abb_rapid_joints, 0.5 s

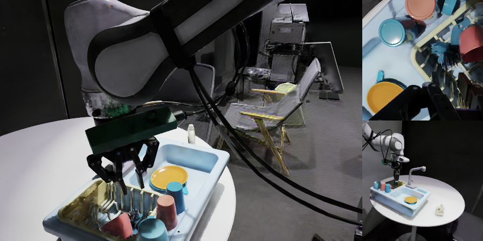R joints 9 32 3 -93 -5 118 51, 643 122 138, -9 -7 -99, 60 79 -11, 28. Camera 344 479 497, 42 -80 -43, -89 -46 0
MoveAbsJ [8.9,31.6,2.9,-92.8,-5.1,118.3,51.3], vmax, fine, tool0;
g_MoveTo 27.9;

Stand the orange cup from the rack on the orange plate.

MoveAbsJ [10.1,38.2,3.9,-85.0,-5.4,115.1,47.4], vmax, fine, tool0;
g_MoveTo 28.3;
